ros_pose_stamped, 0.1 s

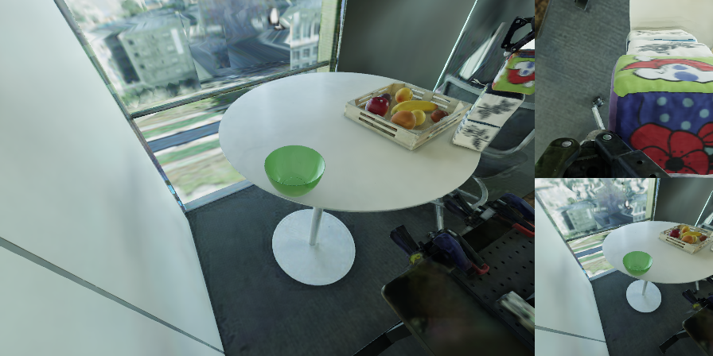R 380 -246 219, -2 -1 -100, 92 40 -2, 70. Camera 153 539 448, 65 -26 -71, -44 -90 -8
pose: {position: {x: 0.3800, y: -0.2462, z: 0.2185}, orientation: {x: -0.549, y: -0.836, z: 0.010, w: 0.007}}
gripper: {position: 0.0697}

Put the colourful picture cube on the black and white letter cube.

pose: {position: {x: 0.3867, y: -0.2447, z: 0.2131}, orientation: {x: -0.548, y: -0.836, z: -0.002, w: -0.001}}
gripper: {position: 0.0288}
